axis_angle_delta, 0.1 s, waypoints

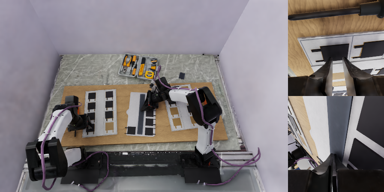R 292 -7 32, 3 74 -67, -2 -67 -74, 0. L 181 291 44, 7 0 -100, 99 10 7, 18. Camera -164 10 964, 50 -2 -86, -1 -100 2

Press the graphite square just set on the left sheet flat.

right position: 0.0 -0.5 -0.8; rotation: -0.97 -0.04 -0.23 2.1
left position: -0.5 -0.1 -1.1; rotation: -0.15 0.99 0.00 4.1; gripper: 1.8
